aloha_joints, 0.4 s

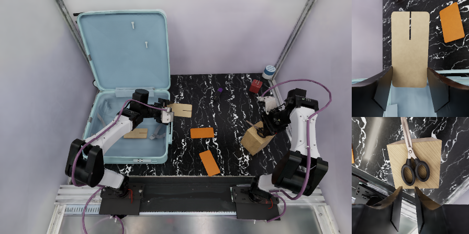R joints -20 79 74 -75 -21 -47, 237 -351 182, 28 27 -92, 51 -85 -10, 21. L joints -21 80 54 -8 43 72, 342 83 201, 34 -85 -41, -74 4 -67, 62. Camera -197 10 958, 55 5 -83, 4 -100 -4
[-0.362, 1.398, 0.945, -0.147, 0.742, 1.257, 0.71, -0.343, 1.376, 1.289, -1.305, -0.358, -0.823, 0.25]

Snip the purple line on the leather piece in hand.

[-0.143, 1.378, 1.071, -0.635, 0.904, 1.452, 0.24, -0.320, 1.456, 1.410, -1.339, -0.312, 0.063, 0.24]
